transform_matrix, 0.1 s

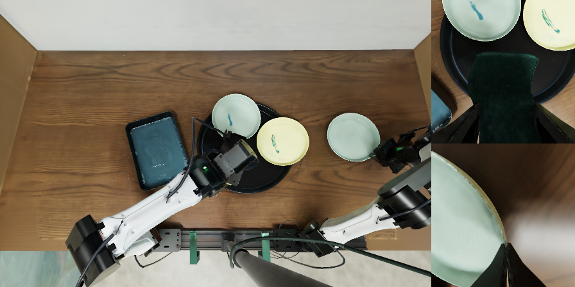R 282 -517 47, 27 17 -95, -73 -61 -31, 3. L 222 0 178, 39 -20 -90, -39 -92 4, 51. Camera 36 35 922, 31 0 -95, 0 -100 0
right matrix: 0.633 -0.727 0.266 0.282 -0.773 -0.612 0.169 -0.517 0.040 -0.313 -0.949 0.047; gripper: 0.003
left matrix: 0.833 -0.389 0.393 0.222 -0.334 -0.920 -0.204 0.000 0.441 0.038 -0.896 0.178; gripper: 0.051

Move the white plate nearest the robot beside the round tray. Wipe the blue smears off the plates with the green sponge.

right matrix: 0.615 -0.752 0.237 0.269 -0.789 -0.580 0.204 -0.510 -0.016 -0.313 -0.950 0.025; gripper: 0.000
left gripper: 0.011
